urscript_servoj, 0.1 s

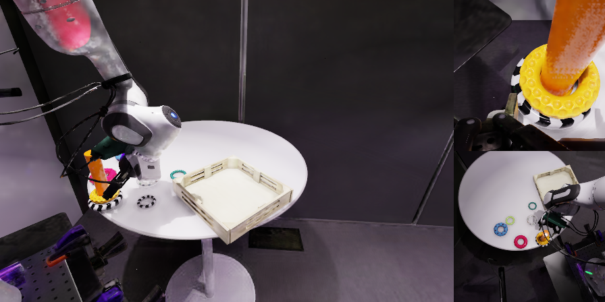R joints 4 20 9 -141 46 129 24, 334 202 61, -42 52 -74, 77 64 2, 88. Camera 180 -485 528, 61 63 -48, 72 -69 0
servoj([0.0740, 0.3433, 0.1534, -2.4627, 0.8082, 2.2481, 0.4169])
rq_move(0)

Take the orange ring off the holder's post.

servoj([0.0787, 0.3551, 0.1577, -2.4639, 0.8194, 2.2625, 0.4101])
rq_move(1)
